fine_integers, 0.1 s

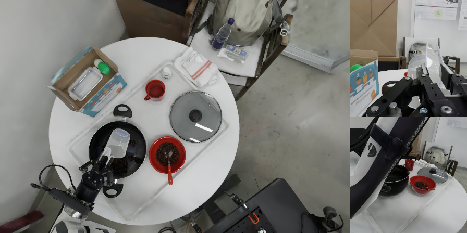R 640 207 225, 47 -88 8, -88 -47 3, 25. Camera 508 5 981, 15 -10 -98, -56 -83 0
63986,20718,22526,14905,-8653,15884,2501

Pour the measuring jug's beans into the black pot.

64599,21505,22386,14513,-8680,16366,0
